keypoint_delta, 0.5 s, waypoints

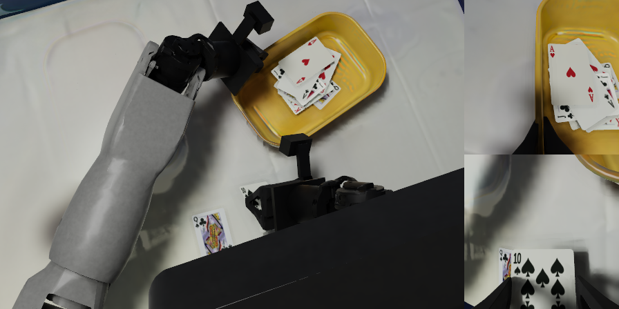R 53 928 138, -57 80 20, 82 52 24, 56. L 49 930 386, 64 69 34, 56 -12 -82, 4. Camera 990, 0 97 22, 100 0 0

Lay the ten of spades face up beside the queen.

R499501497502502501495498499 L500500500497501504502500496
